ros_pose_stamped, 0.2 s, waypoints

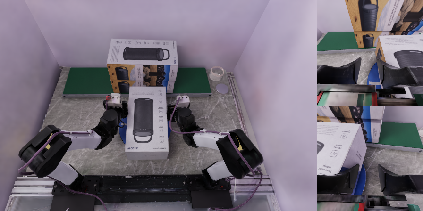R 353 -155 106, 94 19 -29, 18 -98 -5, 65. L 365 121 145, 99 -9 -11, -9 -100 3, 56. Camera -184 -18 956, 55 -6 -83, -4 -100 5
right_pose: {position: {x: 0.3533, y: -0.1555, z: 0.1060}, orientation: {x: -0.801, y: -0.060, z: -0.591, w: 0.076}}
right_gripper: {position: 0.0647}
left_pose: {position: {x: 0.3645, y: 0.1206, z: 0.1449}, orientation: {x: 0.745, y: -0.025, z: 0.665, w: 0.042}}
left_gripper: {position: 0.0556}

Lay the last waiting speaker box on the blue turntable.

right_pose: {position: {x: 0.3492, y: -0.1143, z: 0.1284}, orientation: {x: -0.786, y: -0.060, z: -0.607, w: 0.103}}
right_gripper: {position: 0.0698}
left_pose: {position: {x: 0.3553, y: 0.0995, z: 0.1650}, orientation: {x: 0.732, y: -0.034, z: 0.676, w: 0.081}}
left_gripper: {position: 0.0598}
